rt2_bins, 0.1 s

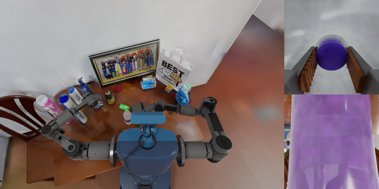R 286 145 114, -16 85 -50, -98 -18 0, 60. L 444 436 73, 32 12 -94, 39 -92 1, 29. Camera -141 26 1219, 50 0 -87, 0 -100 0

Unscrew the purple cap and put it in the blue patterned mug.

0 128 128 128 128 128 128 184 128 128 128 128 128 128 90
